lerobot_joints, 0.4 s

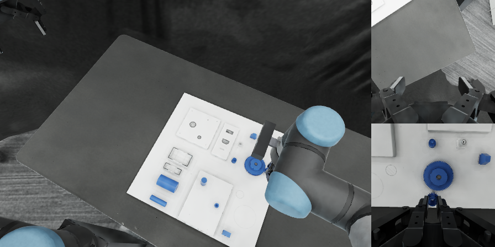R joints -183 -83 128 -135 -90 -93, 434 -139 70, 0 0 -100, 100 0 0, 14. L joints -167 -104 100 -86 -90 133, 351 469 363, -1 0 -100, -87 50 1, 85. Camera 154 -10 766, 39 19 -90, 44 -90 0
{"right_j1.pos": -183.4, "right_j2.pos": -83.1, "right_j3.pos": 128.5, "right_j4.pos": -135.5, "right_j5.pos": -89.7, "right_j6.pos": -93.3, "right_grip.pos": 17, "left_j1.pos": -166.8, "left_j2.pos": -103.5, "left_j3.pos": 100.3, "left_j4.pos": -86.5, "left_j5.pos": -90.0, "left_j6.pos": 133.0, "left_grip.pos": 100}

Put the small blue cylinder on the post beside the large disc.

{"right_j1.pos": -183.4, "right_j2.pos": -82.5, "right_j3.pos": 128.7, "right_j4.pos": -136.2, "right_j5.pos": -89.8, "right_j6.pos": -93.3, "right_grip.pos": 0, "left_j1.pos": -166.8, "left_j2.pos": -103.5, "left_j3.pos": 100.3, "left_j4.pos": -86.5, "left_j5.pos": -90.0, "left_j6.pos": 133.0, "left_grip.pos": 99}
